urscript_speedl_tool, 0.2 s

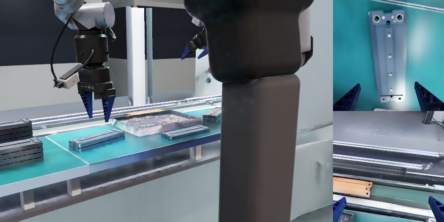R 100 68 1386, -59 58 56, 69 0 73, 103. L -197 216 944, 0 100 0, -76 0 66, 71. Camera 298, 0 21 98, 100 0 0

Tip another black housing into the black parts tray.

speedl(in_tool([0.000, 0.000, 0.000, 0.00, 0.00, 0.00]), a=5) # right
rq_move(0) # right
speedl(in_tool([-0.006, 0.029, 0.174, 0.02, -0.03, -0.05]), a=5) # left
rq_move(78) # left
